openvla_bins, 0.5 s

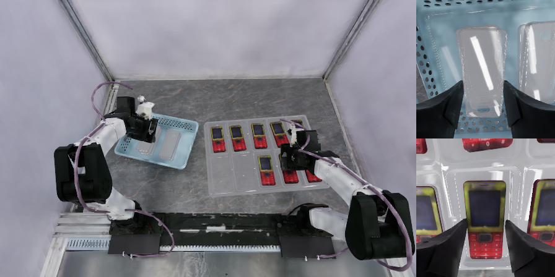R 337 106 880, 2 2 100, 100 -2 -2, 55. L -265 -5 920, 18 5 98, 95 26 -19, 60. Camera 857, -3 -50 -87

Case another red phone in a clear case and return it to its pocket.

90 92 82 107 91 151 114 154 109 61 176 155 141 125
